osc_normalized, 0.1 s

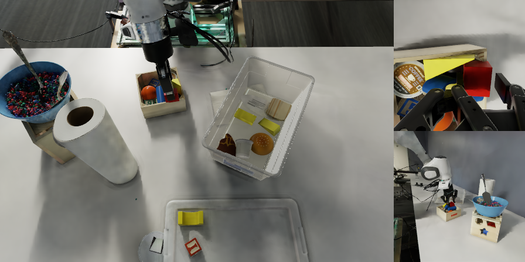R 469 20 80, 29 15 -94, 93 17 32, 45. Camera 918 110 670, -48 -2 -88, -1 100 -1

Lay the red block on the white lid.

[-0.004, -0.002, 0.000, 0.000, 0.000, 0.000, -0.04]
